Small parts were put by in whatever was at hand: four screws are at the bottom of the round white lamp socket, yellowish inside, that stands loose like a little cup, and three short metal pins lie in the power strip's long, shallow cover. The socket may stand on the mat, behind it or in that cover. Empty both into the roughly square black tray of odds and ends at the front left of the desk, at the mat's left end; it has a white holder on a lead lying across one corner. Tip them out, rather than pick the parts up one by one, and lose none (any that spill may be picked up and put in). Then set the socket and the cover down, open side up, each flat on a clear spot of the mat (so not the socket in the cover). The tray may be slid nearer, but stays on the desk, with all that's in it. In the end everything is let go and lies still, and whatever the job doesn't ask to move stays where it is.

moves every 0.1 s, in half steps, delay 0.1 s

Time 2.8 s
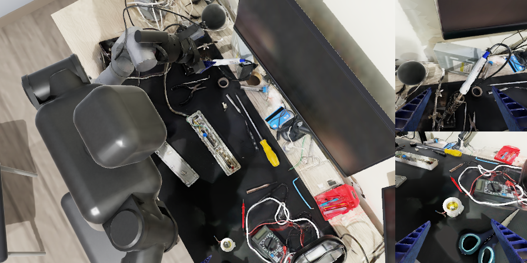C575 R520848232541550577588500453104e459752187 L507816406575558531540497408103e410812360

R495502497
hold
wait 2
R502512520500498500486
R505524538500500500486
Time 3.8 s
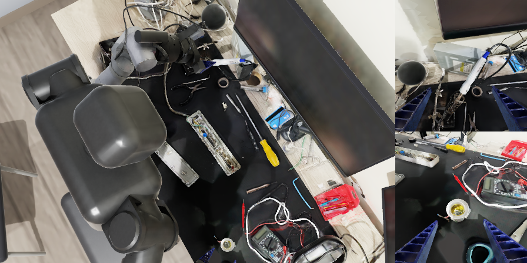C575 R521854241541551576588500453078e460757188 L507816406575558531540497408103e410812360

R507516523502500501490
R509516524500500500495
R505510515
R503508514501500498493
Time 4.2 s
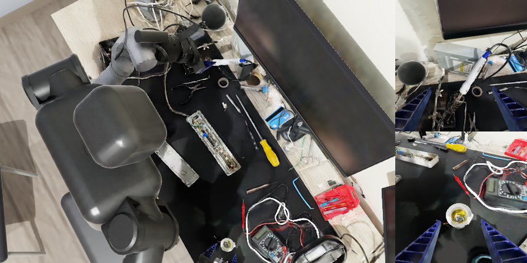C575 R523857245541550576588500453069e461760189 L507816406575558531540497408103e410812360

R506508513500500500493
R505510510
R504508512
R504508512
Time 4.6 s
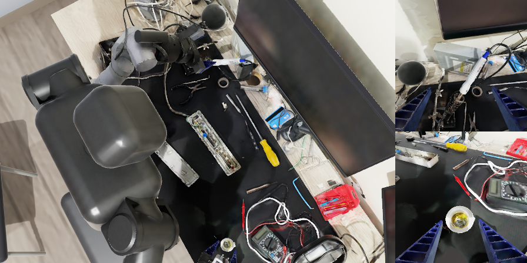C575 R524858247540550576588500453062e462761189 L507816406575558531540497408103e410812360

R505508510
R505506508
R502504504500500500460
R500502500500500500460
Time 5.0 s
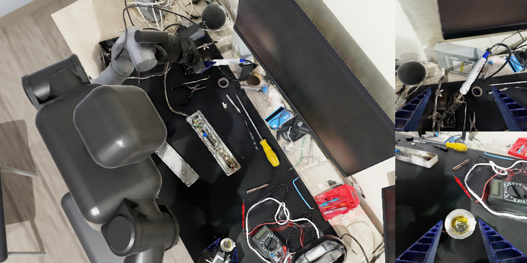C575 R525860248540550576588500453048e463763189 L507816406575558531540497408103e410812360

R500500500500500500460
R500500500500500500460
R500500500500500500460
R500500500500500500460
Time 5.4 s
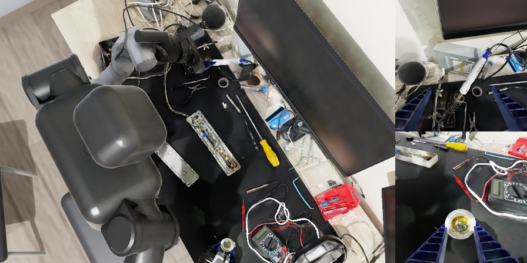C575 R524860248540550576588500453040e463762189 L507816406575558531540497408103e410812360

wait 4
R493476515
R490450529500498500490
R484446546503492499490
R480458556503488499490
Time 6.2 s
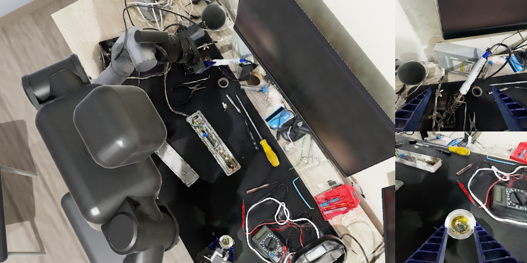C575 R522853253539550577589500455040e462758188 L507816406575558531540497408103e410812360

R475474564500486500490
R475482569500486500490
R471486571502486501490
R474486571503486499490
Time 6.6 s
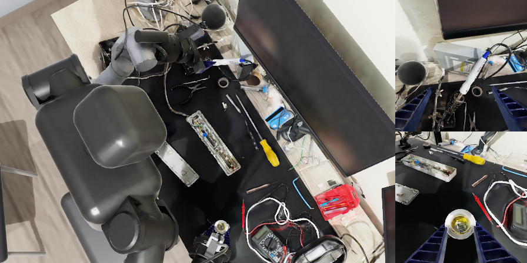C575 R517849266531551580593500464040e465755187 L507816406575558531540497408103e410812360

R474486571503484499490
R472486570502484501490
R472488570500486500490
R471488571501486498490
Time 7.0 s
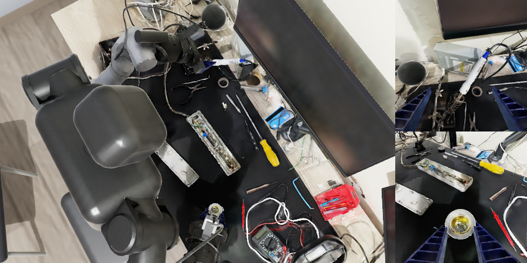C575 R512847280523551583596500474040e472757188 L507816406575558531540497408103e410812360

R473490572503488499490
R474494571502488501490
R472496570502488501490
R471496571502490501490
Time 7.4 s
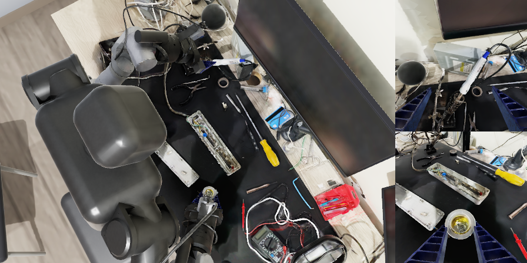C575 R506847296515551585598500482040e481763190 L507816406575558531540497408103e410812360

R469496570502490501490
R471496571503490499490
R472498570501490498490
R470498569500490500490
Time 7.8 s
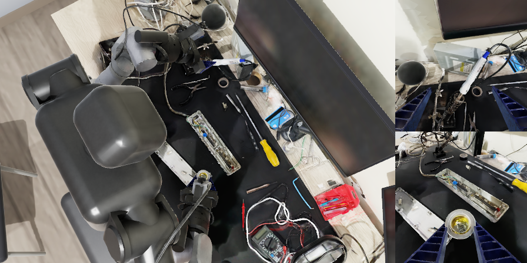C575 R501847308511551586599499488040e488770195 L507816406575558531540497408103e410812360

R470498569502490501490
R471500571502490501490
R473506568502492501490
R474512566
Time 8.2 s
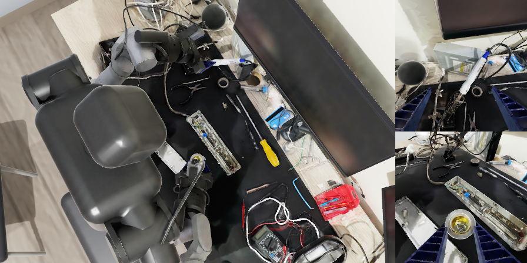C575 R496848322505550587600500494040e495780203 L507816406575558531540497408103e410812360

R473518563
R475518557
R485514533
R489516526
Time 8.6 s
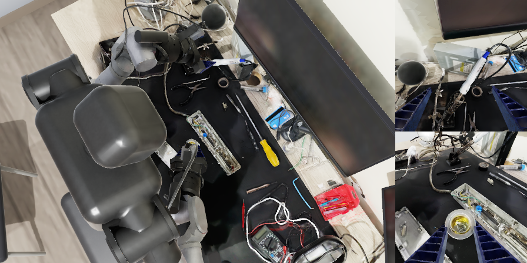C575 R491851333505549587600500494041e496789212 L507816406575558531540497408103e410812360

R491522527
R489520526
R492516516
R496514511
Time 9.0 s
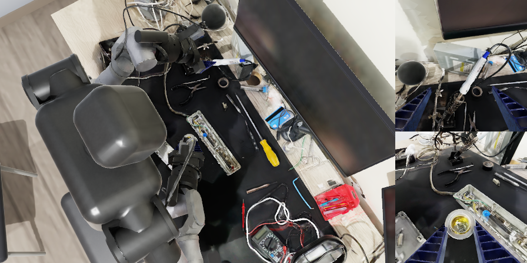C575 R489855338505550587600500494041e494794216 L507816406575558531540497408103e410812360

R498516508
R497514505
R497512505
R497512505
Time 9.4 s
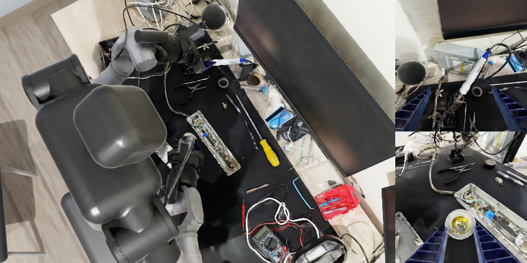C575 R489857340505550587600500494041e493796218 L507816406575558531540497408103e410812360

R497512505
R497510505
R498506503
hold
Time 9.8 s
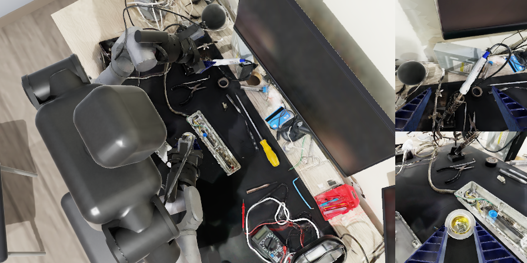C575 R489859341505550587600500494041e493797219 L507816406575558531540497408103e410812360

hold
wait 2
R500500500500498500519
R500500500500498500519
R501502498498500499516
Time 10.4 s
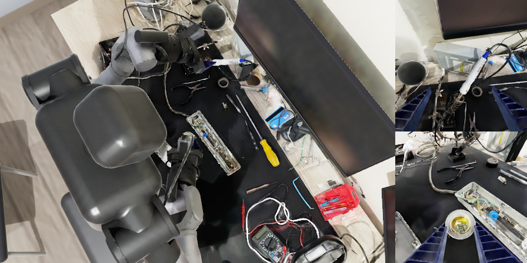C575 R489859341504550587600500495056e493797219 L507816406575558531540497408103e410812360

hold
hold
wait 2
R498476485
R498454468
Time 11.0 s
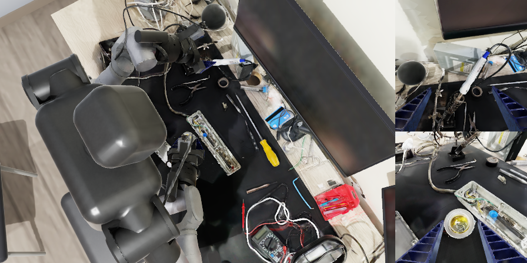C575 R488858339504550586600500495058e493795217 L507816406575558531540497408103e410812360

R499448462
R500448461
R502452457
R505454454
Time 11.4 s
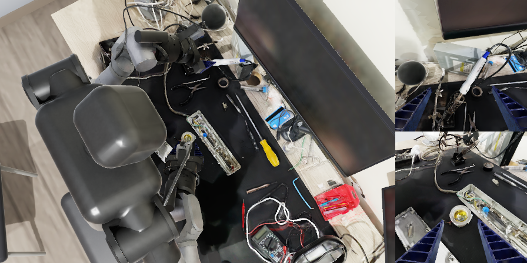C575 R488848331504550586600500495058e494787209 L507816406575558531540497408103e410812360

R513460452502502501500
R520466451502504501500
R531474449500506500500
R535478449499506497500
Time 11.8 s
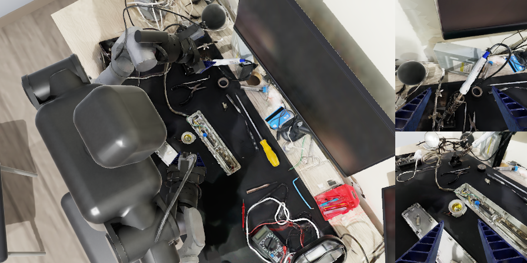C575 R491841320506550586600501493058e494776200 L507816406575558531540497408103e410812360

R538482448499506497500
R538484448500506500500
R538486448500506500500
R538484448498508499500
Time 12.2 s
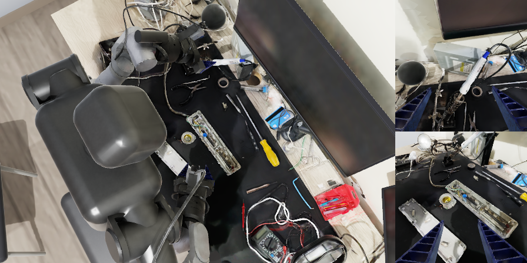C575 R499837310509550586599501489058e491764193 L507816406575558531540497408103e410812360

R541486448498508499500
R540484449499506497500
R542488446499506497500
R541488443498506499500
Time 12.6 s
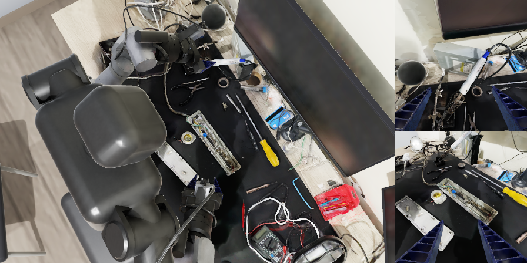C575 R506833300513549586599501484058e486754189 L507816406575558531540497408103e410812360

R526496464
R522496471498504499500
R525492466500504500500
R529494464498506499500
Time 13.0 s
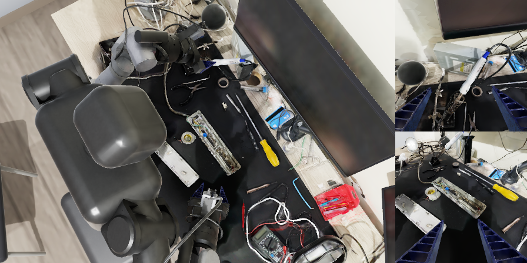C575 R511831292516550585598501482058e482748187 L507816406575558531540497408103e410812360

R517496480
R514496485
R515496483
R517498480500504500500
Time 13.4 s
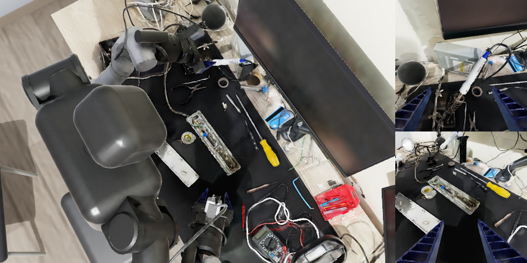C575 R514830289517550585598500480058e480745187 L507816406575558531540497408103e410812360

R512498484
R511498486
R513498487
R513498487
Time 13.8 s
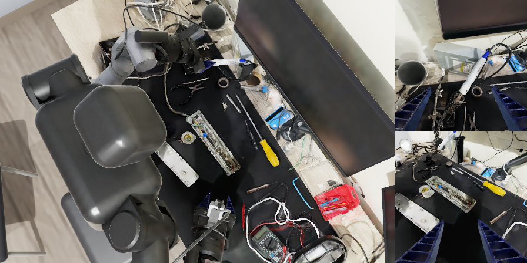C575 R516830286518549585598500479058e479743187 L507816406575558531540497408103e410812360

R510498487498502499500
R508500491
R505500496
hold
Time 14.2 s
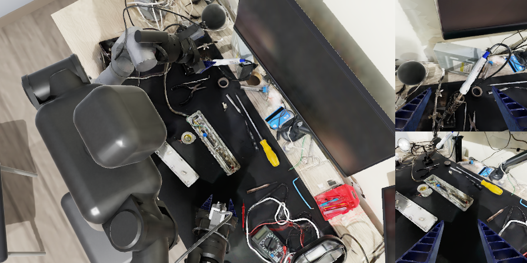C575 R517829284519550585598500478058e479742187 L507816406575558531540497408103e410812361

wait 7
L501500503e496500502
L501498510505498499500e489498507
L505496519511494497500e477496514
L505498522516494496500e465494523
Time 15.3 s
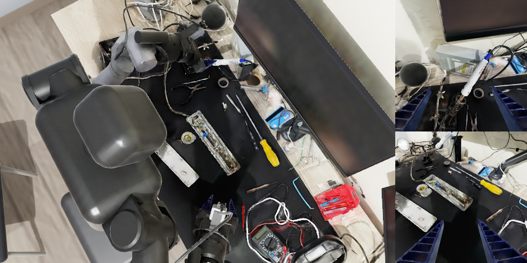C575 R517829284519550584598500478058e479742187 L507815409575556535542500409103e407811363

L508498521520498494500e455490529
L508502514521500492500e447486534
L510504503524504491500e442480538
L512510484524512491500e439474540
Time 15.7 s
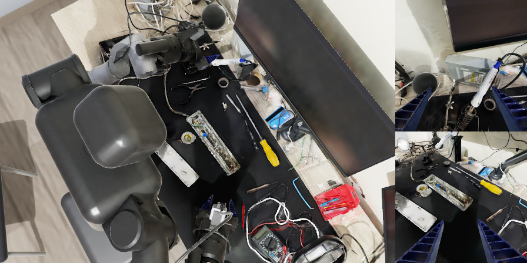C575 R517829284519550584598500478058e479742187 L509813412579543544544512411103e397808369

L511518462521518492500e438466542
L505530438519526492500e435460542
L497544412515536495500e434454540
L482560391507542500500e437448539
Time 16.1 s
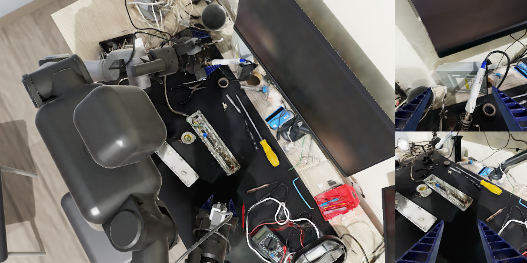C575 R517829284519550584598500478058e479742187 L511817400589531534528522406103e384800378

L463572375501544503500e442444538
L444580364493546508500e449442535
L424586359487548513500e454442530
L407582364486546515500e460442527
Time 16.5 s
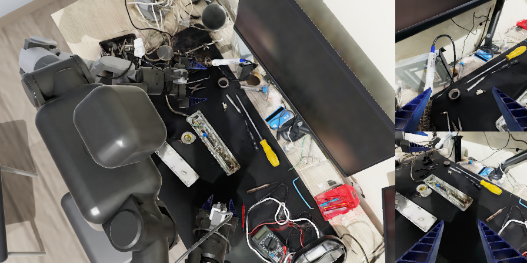C575 R517829284519550584598500478058e479742187 L501832372594534500494518402103e373789385

L396574374484542518500e467446524
L394564389483536520500e474452520
L404548412484528516500e481460516
L422534436487520513500e488470512
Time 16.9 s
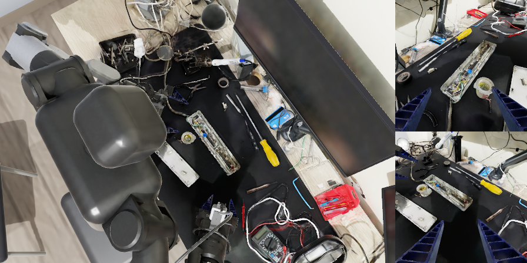C575 R517829284519550584598500478058e479742187 L481844349586543471466504406103e368779389

L452522464494512510500e493482508
L482508487497506505500e498494503
L495502497
hold
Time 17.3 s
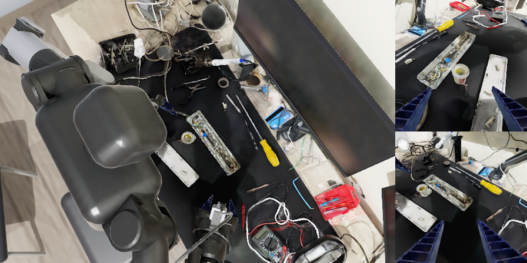C575 R517829284519550584598500478058e479742187 L474847344582545465461499408103e367776391

hold
hold
L516516496500500500485
L535530488500500500485
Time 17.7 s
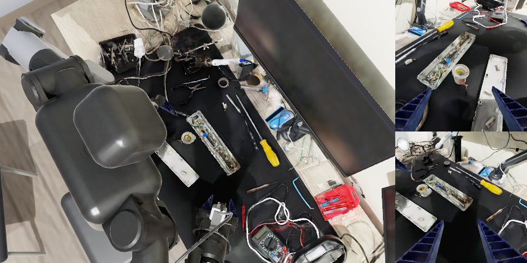C575 R517829284519550584598500478058e479742187 L476848344582546465461500408097e368778391

L543534484501500498479
L540534484500500500486
L524522491500500500493
L520516494500500500488
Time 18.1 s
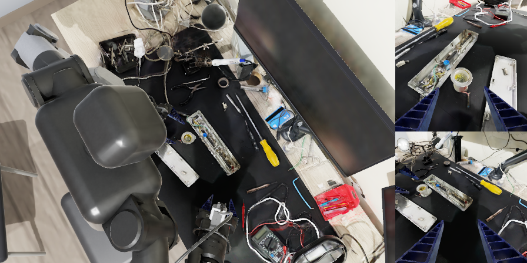C575 R517829284519550584598500478058e479742187 L483854341582545465461500408076e375786390

L522518490500500500489
L522518490500500500494
L513512494
L512510496500500500493
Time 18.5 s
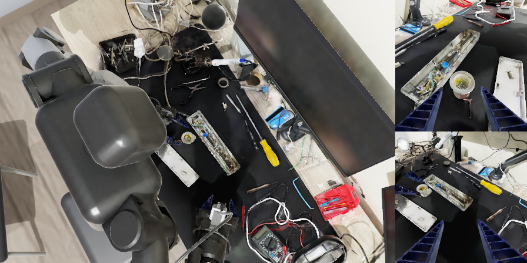C575 R517829284519550584598500478058e479742187 L487857340582545465461500408066e379789389

L513510494500500500493
L511508493
L510506495
L509506496
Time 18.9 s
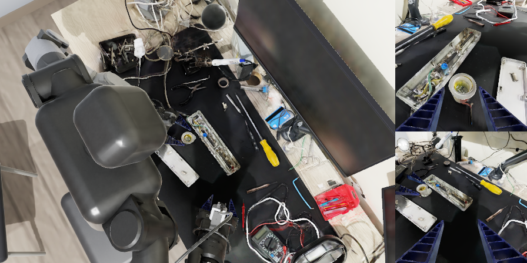C575 R517829284519550584598500478058e479742187 L489859339582545465461500408059e381791389

L508508495
L508508495
L507506497
L504502498500500500460
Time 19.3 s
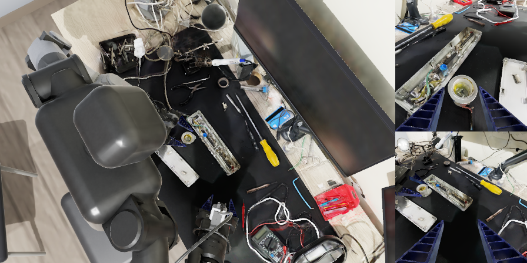C575 R517829284519550584598500478058e479742187 L491860339582545466461500408059e382792388

L501500498500500500460
L501500498500500500460
L501500498500500500463
L501500498500500500463
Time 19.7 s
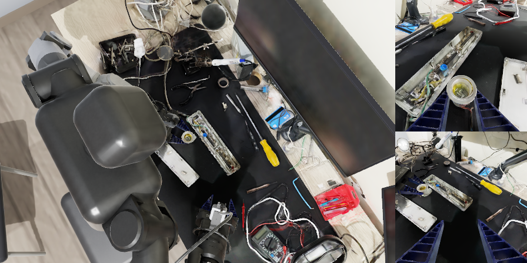C575 R517829284519550584598500478058e479742187 L491860338582546466461500408039e382792389

L501500498500500500463
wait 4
L495472501
L490444505501498503490
L476440516504496505490
L463448522506494506490
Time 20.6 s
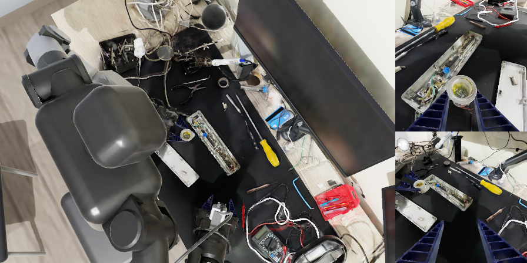C575 R517829284519550584598500478058e479742187 L488852340582548468463501407039e380787393

L452466529507492509490
L449476535509492508490
L447480538511492509490
L445482537508490510490
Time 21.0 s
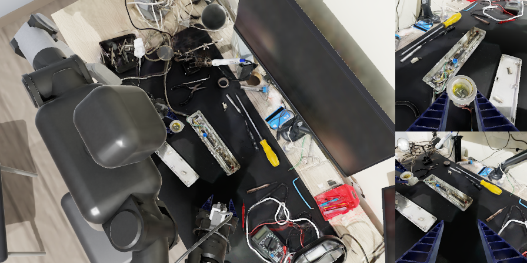C575 R517829284519550584598500478058e479742187 L477847348580555476468505405039e373776396

L446482540503490507490
L446486542500490504490
L449488546493488500490
L449490546486488496490
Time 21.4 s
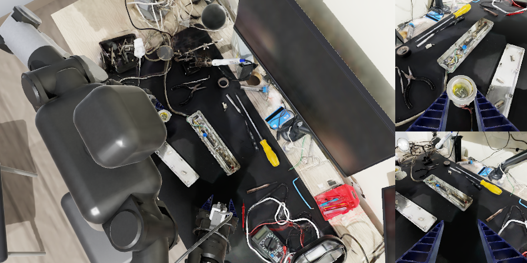C575 R517829284519550584598500478058e479742187 L466843357581556481477501403039e361764390

L446496554481488496490
L449498558476486493490
L448498562476484490490
L447500564476484490490
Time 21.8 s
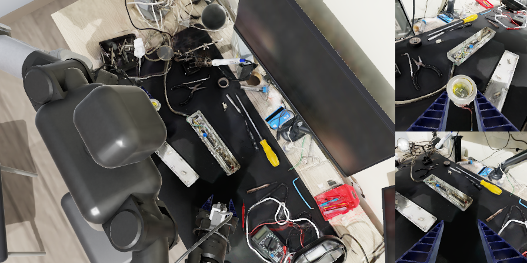C575 R517829284519550584598500478058e479742187 L456841367586546479485483403039e350761376

L451500562476484493490
L454498561475484494490
L455498559473482498490
L456502562474480501490
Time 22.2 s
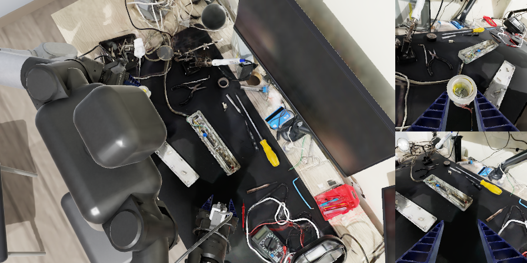C575 R517829284519550584598500478058e479742187 L448840377590539481495467406039e347762369

L458502561472480504490
L462502563472480509490
L463500562472480511490
L464500560470480510490
